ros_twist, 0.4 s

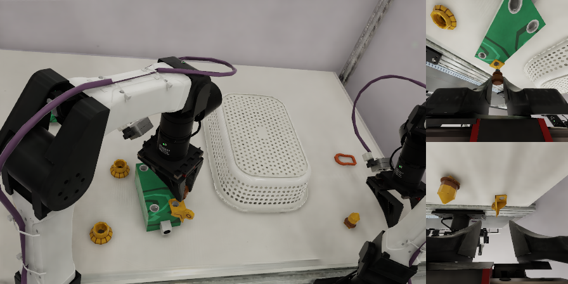R 125 -439 74, -32 -4 -95, 9 -100 2, 69. L 192 68 117, -1 1 -100, 74 -67 -2, 26. Camera -249 190 731, 66 -24 -71, -15 -97 19

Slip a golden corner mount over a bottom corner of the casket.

right_twist: {linear: {x: 0.001, y: 0.003, z: -0.003}, angular: {x: 0.01, y: 0.00, z: 0.01}}
right_gripper: {position: 0.070}
left_twist: {linear: {x: 0.000, y: 0.000, z: 0.000}, angular: {x: 0.00, y: 0.00, z: 0.00}}
left_gripper: {position: 0.000}
